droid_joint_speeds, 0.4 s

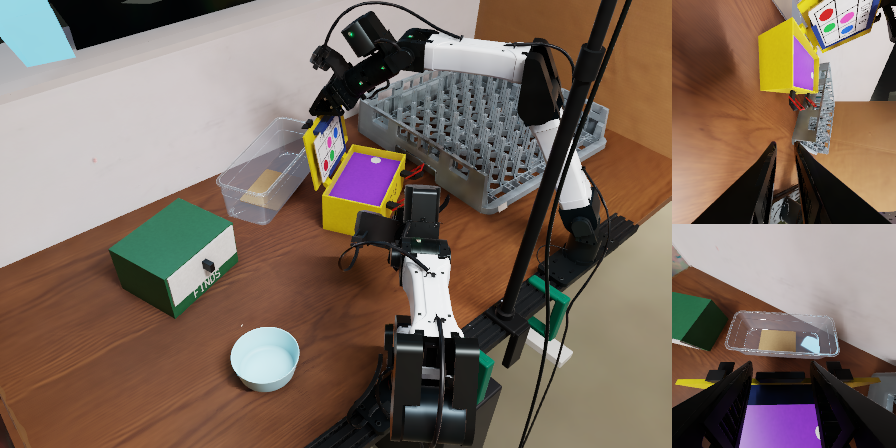R joints 28 120 118 -36 -3 -3, 523 24 258, 67 39 -63, 51 -86 1, 55. L joints -45 32 19 -20 -5 -83, 196 84 157, 67 -52 -52, 28 -47 84, 17. Camera -356 698 881, 58 -48 -66, -63 -77 0

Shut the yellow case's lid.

[0.01, 0.01, 0.02, -0.01, 0.02, 0.01, 0.52, 0.00, 0.00, 0.00, 0.00, 0.01, 0.00, 0.82]
